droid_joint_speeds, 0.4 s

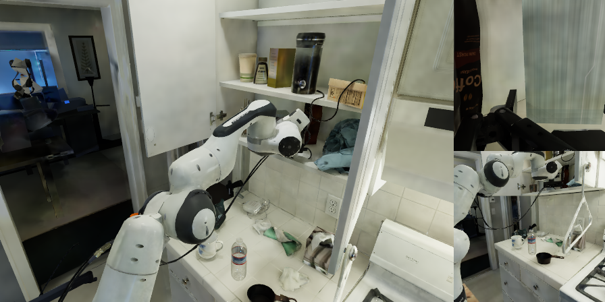R joints 19 37 -25 -53 102 146 -86, 904 125 590, 84 54 0, -54 84 0, 88. Camera -82 -394 895, 70 59 -39, 64 -77 0

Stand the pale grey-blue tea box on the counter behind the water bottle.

[-0.01, 0.00, -0.01, 0.02, -0.03, -0.03, 0.04, 0.61]
